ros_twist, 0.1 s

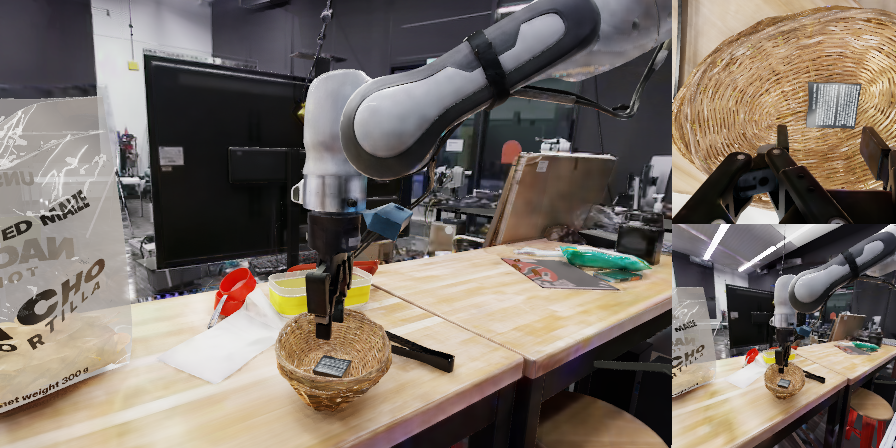R 389 296 103, -1 0 -100, -59 81 1, 56. Camera -32 604 345, 79 -58 -18, -59 -81 4

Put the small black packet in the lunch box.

twist: {linear: {x: 0.000, y: 0.000, z: 0.000}, angular: {x: 0.00, y: 0.00, z: 0.00}}
gripper: {position: 0.056}
